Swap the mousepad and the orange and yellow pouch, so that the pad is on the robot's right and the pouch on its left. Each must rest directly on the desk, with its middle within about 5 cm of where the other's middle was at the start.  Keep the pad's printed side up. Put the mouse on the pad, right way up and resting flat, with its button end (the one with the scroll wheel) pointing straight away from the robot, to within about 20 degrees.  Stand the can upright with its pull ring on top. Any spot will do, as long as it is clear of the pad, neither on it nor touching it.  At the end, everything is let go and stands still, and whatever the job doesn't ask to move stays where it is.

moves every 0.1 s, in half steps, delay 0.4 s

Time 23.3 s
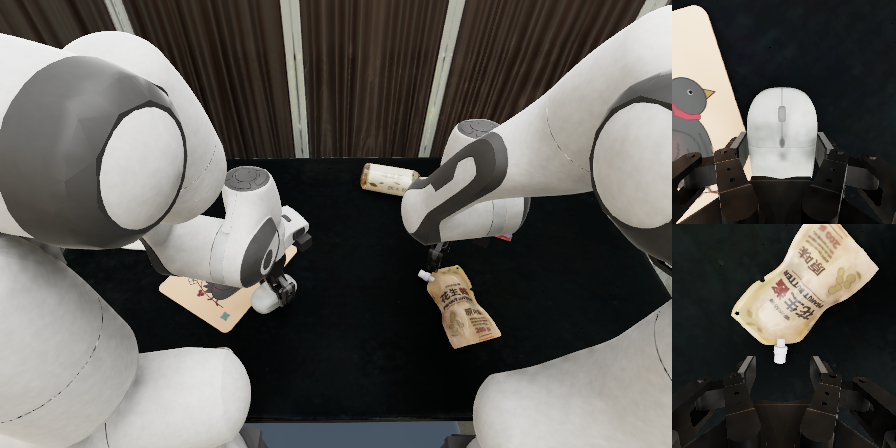C551 R553681379499600499449499414051e565535300 L464689366501600501569500428057e450535303

R492520509500504500495 L456504539498492499490
R492520509 L455504536498492499490
R494512506 L456504539499492502490
R498504503 L454504538499492502490
L455504536499490502490
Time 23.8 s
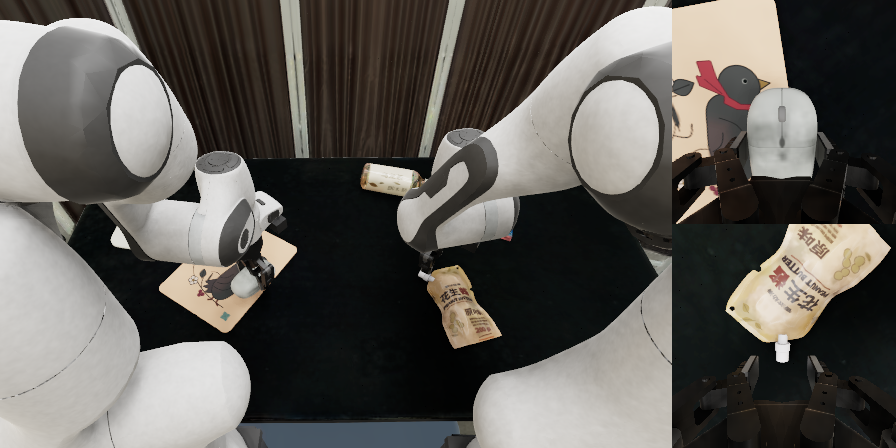C551 R551686381500600500445499417046e566537307 L452690376501600501575500434057e445536310

L458504535500490500490
L461504533500492500490
L464506529498494499490
L468510525497494501490
L472514523
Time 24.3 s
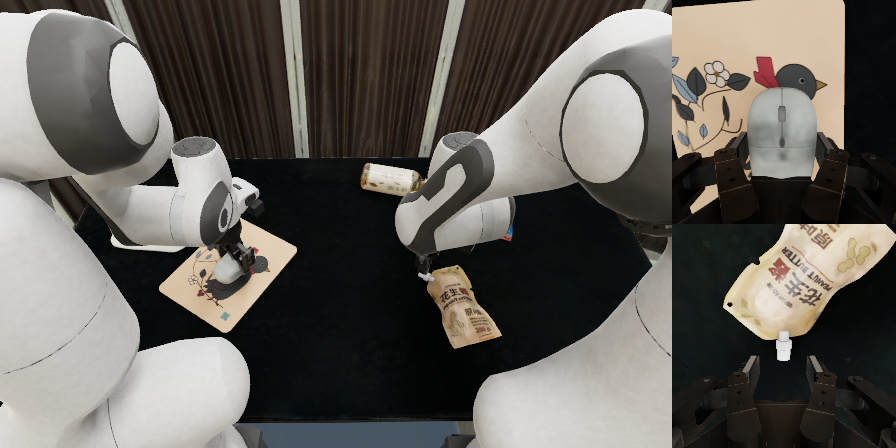C551 R550688382500600500445500417045e566538310 L441690386500600502580501441057e440538315

L486512512
L491516506
L495520501500498500490
L496520502
L499518502
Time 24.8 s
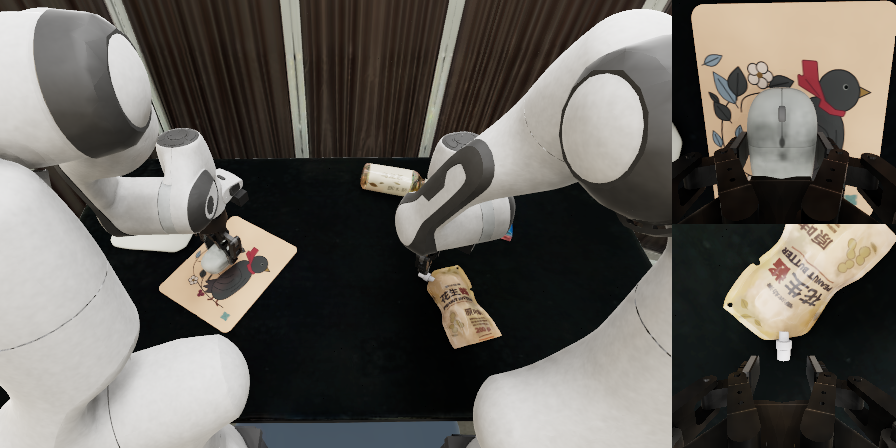C551 R550688382500600500445500417045e566538310 L434692392500600501583500444057e437541321

L499514502
L497518501
L497514501
L500512500
L500512500
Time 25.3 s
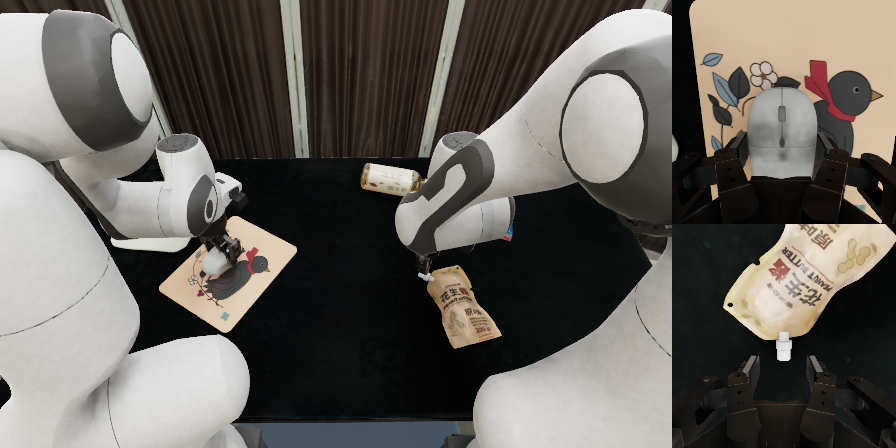C551 R550688382500600500445500417045e566538310 L433696392501600501583500445057e435543324

L498516499
L497512501500500500521
L499504502499500502521
L500500500499500502521
L499502497499500502515
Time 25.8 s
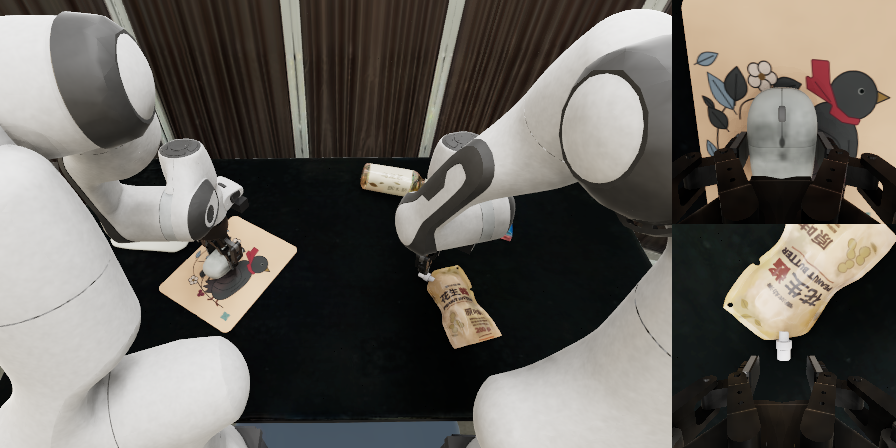C551 R550688382500600500445500417045e566538310 L433699392501600501583500445057e435544327

L497502498500500500506
L497502498
hold
hold
hold
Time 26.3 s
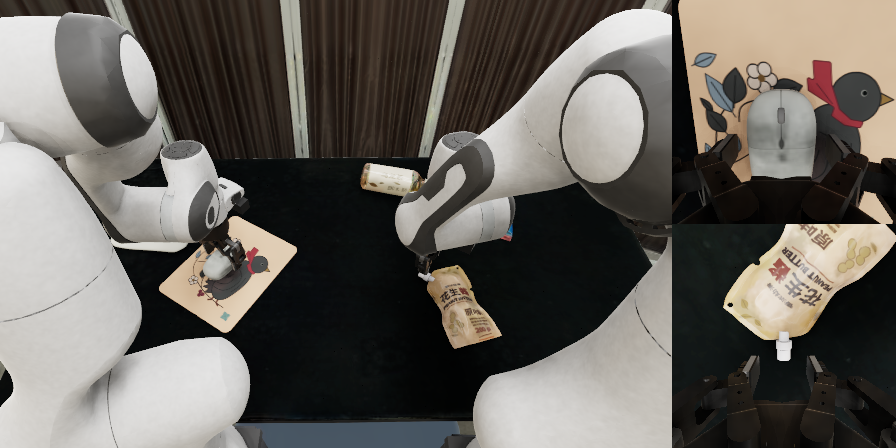C551 R550688382500600500445500417045e566538310 L433699392500600501583500445078e435544327

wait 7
L500466500
L500434500
L491422499499514502500
L486440501499528502500
L481476507498534499496
L480490509499538497500
L480494509498540499494
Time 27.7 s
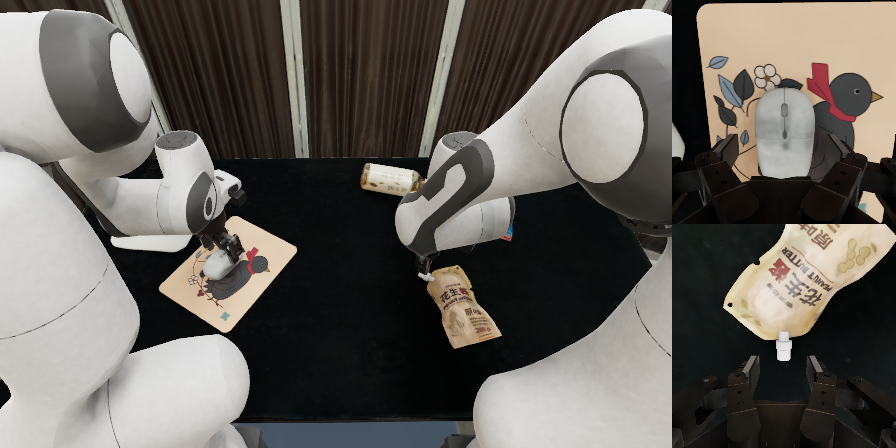C551 R550688382500600500445500417045e566538310 L432688393499600501579501438077e436541321

L480496509498538499500
L479498511498538499495
L479498511500538500500
L480500509500538500495
L480498509500538500500
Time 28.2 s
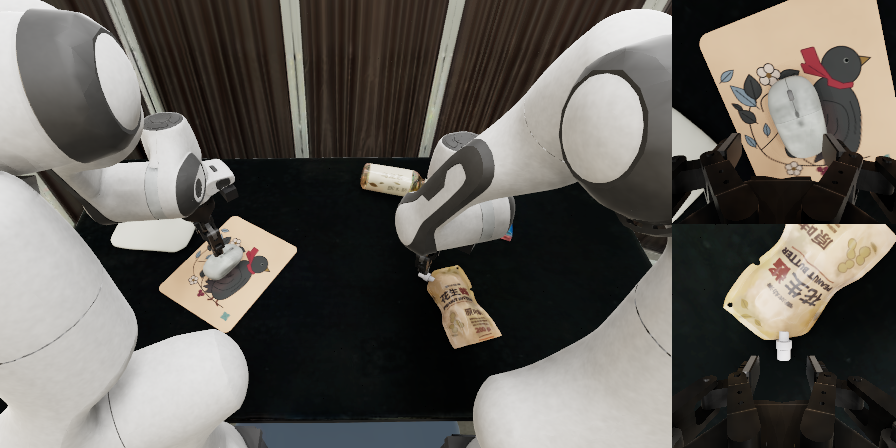C551 R550688382500600500445500417045e566538310 L427685395500600501555500416070e436539317

L479498511498540499500
L478498510498540499500
L479498511500538500495
L479498511500538500495
L480498509500538500494
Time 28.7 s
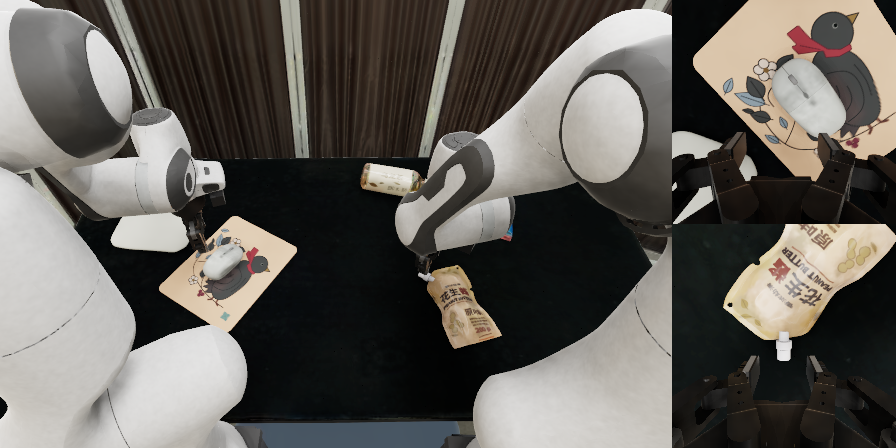C551 R550688382500600500445500417045e566538310 L422685398501600501521501402065e433540318

L479498511498538499500
L478498510498540499500
L480498509500536500500
L490498505500522500500
L492498505499518502495
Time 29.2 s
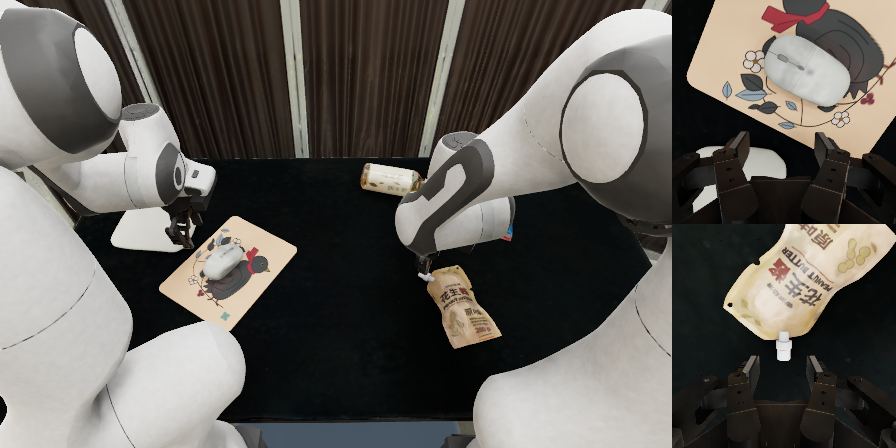C551 R550688382500600500445500417045e566538310 L417684401501600501484501401057e430541319

L491498506499522502495
L484498507498524499500
L490500501498514499500
L492500502500514500500
L494498506500520500500
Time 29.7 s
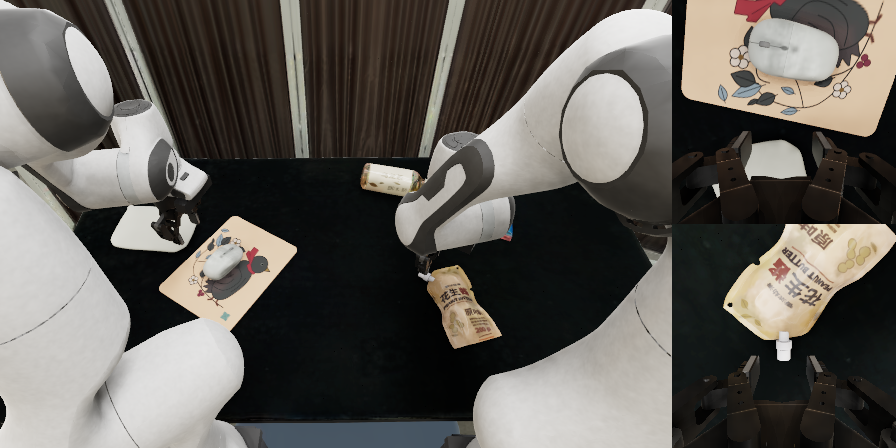C551 R550688382500600500445500417045e566538310 L413684403500600500460501408052e428542320

L492498505500516500500
L493500503
hold
hold
hold
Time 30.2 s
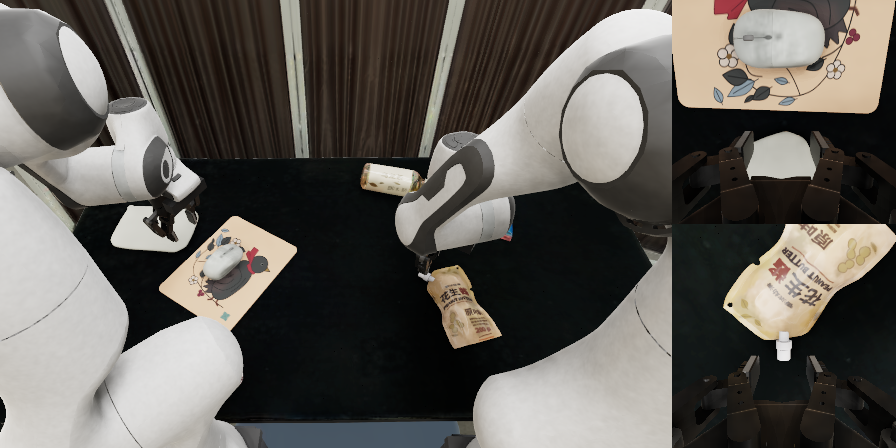C551 R550688382500600500445500417045e566538310 L411684404501600500446501416052e427542320

hold
R496522502500502500500 L497522493
R493544503 L495544490
R493556503 L496558491
R499544502 L498550499
R502524501 L501530503
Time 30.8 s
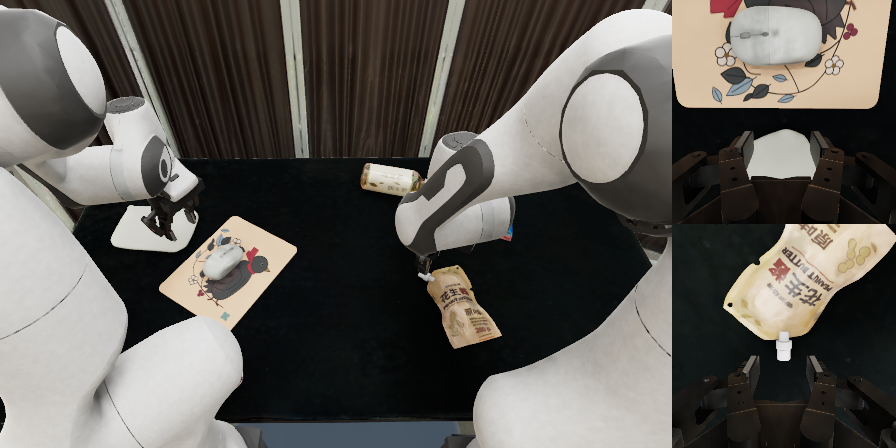C551 R550690382500600500444500417045e566540313 L411686404501600499445500416052e425544322

R503514499 L499522502
R504510498 L497522501
R505508499 L497522501
R504506498 L501518503
R502506497 L499514502
